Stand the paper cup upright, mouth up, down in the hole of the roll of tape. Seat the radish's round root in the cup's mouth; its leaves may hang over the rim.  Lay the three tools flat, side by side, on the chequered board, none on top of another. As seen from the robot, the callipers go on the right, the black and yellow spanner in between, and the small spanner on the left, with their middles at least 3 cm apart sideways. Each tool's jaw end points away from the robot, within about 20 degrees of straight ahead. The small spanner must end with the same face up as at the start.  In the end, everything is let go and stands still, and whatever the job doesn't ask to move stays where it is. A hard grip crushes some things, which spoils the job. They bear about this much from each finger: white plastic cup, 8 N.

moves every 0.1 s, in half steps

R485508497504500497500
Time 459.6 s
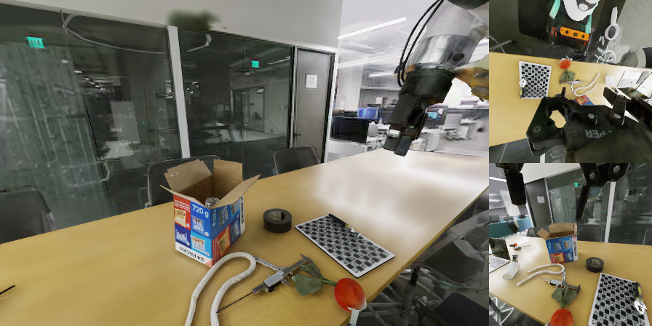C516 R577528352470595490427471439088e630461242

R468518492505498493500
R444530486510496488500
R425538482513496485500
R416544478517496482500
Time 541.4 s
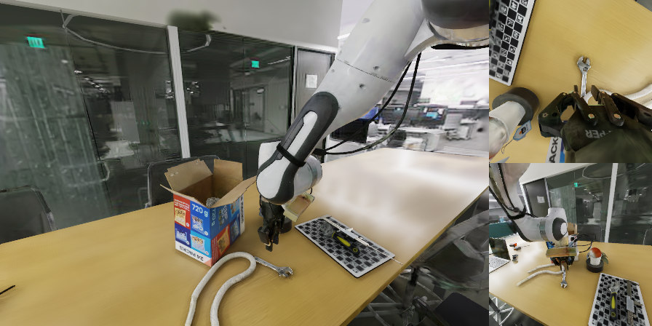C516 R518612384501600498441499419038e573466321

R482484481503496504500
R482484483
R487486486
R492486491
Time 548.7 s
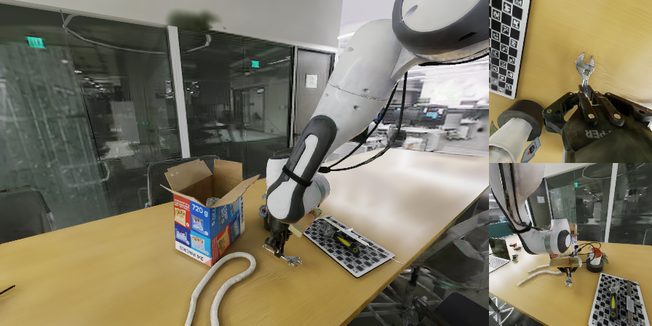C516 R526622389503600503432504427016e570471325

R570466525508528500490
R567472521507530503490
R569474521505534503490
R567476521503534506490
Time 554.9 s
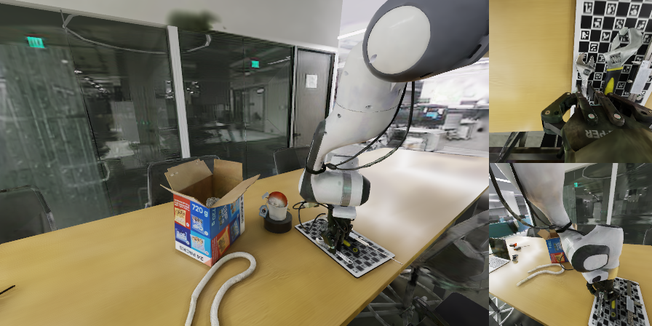C516 R576627397500600498588501547029e565474325

R500498498500500500512
hold
hold
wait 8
R500484498
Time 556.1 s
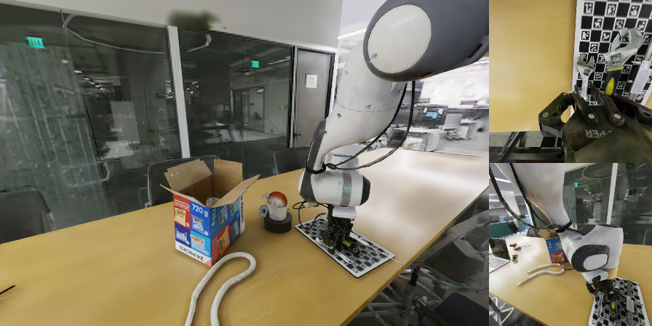C516 R575627397500600498588501547037e565473324

R500468498
R506436499
R510410498
R519382494
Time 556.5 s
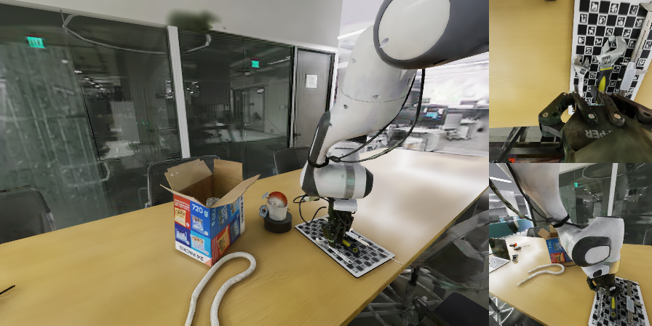C516 R576619398502600500588498548037e567469320

R527362491
R532352488494502503500
R532352486495504505500
R523380483495504505500
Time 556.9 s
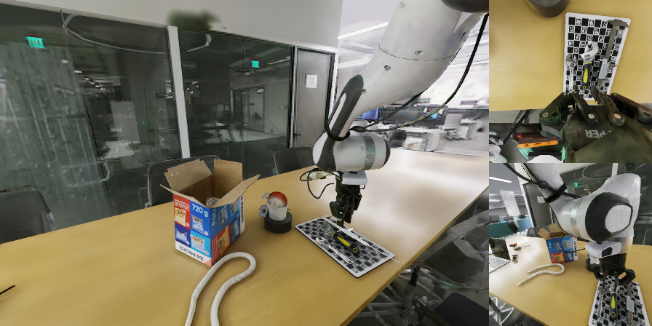C516 R581601399503600500587497549037e576459311

R515408483495504505500
R505446485497504505500
R502472489
R501486494e506496491
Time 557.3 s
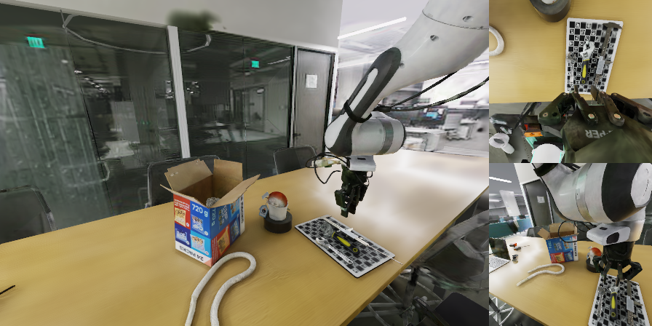C516 R583591397499600499588501548037e588453304

R504492497e493500495
R505492503
R505492505
R508492509
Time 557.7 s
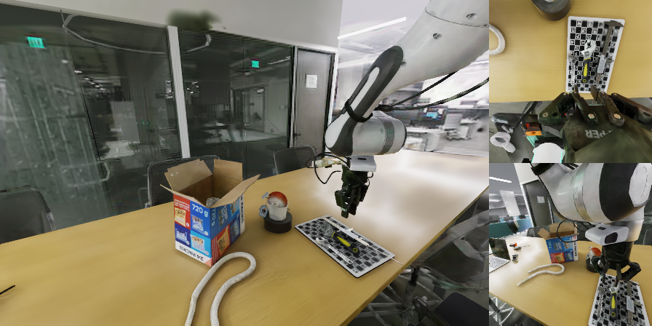C516 R582590396499600499588502548037e588453304

R506494509
R506494509
R504496507
R503500506
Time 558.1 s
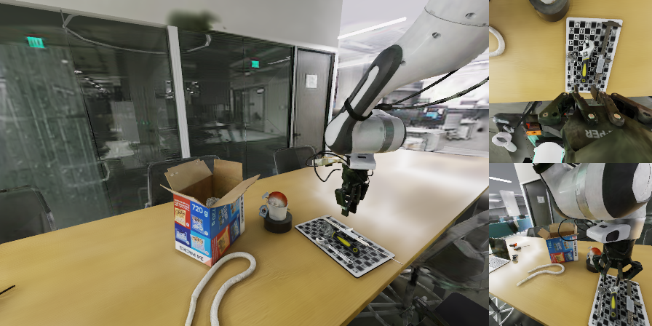C516 R583589397499600499588501547037e588453304

hold
hold
hold
hold
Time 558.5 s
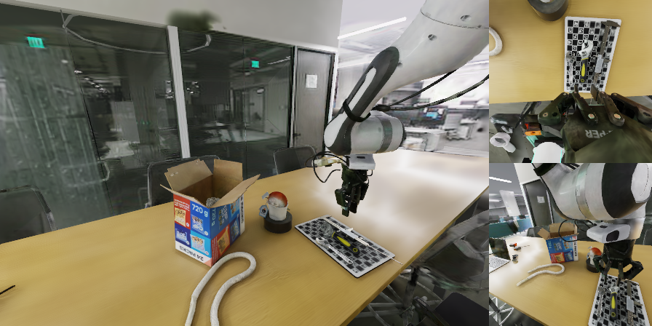C516 R583590397501600499588500547037e587453304

hold
hold
hold
hold
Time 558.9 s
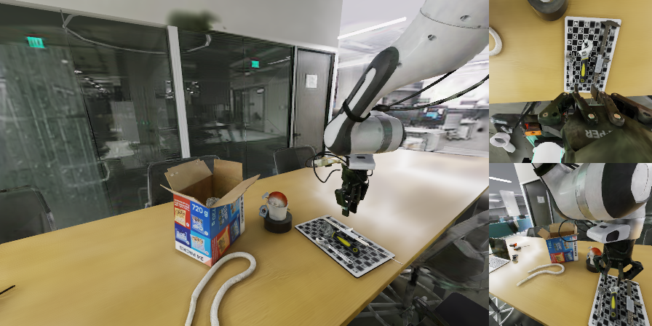C516 R584590397501600499588500547037e587453304

hold
hold
hold
hold
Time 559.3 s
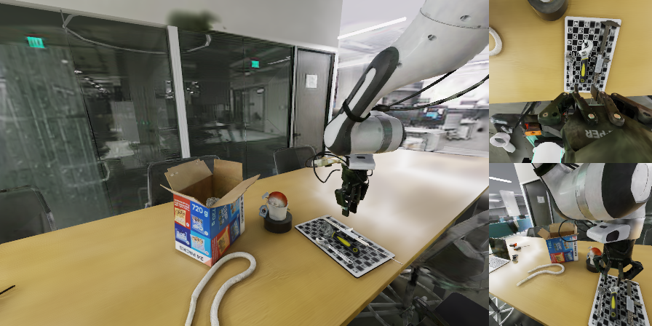C516 R583590397501600499588500547037e587453304

hold
hold
hold
hold
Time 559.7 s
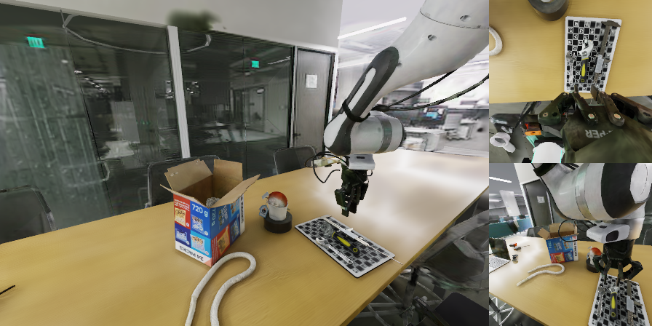C516 R583590397501600499588500547037e587453304

done
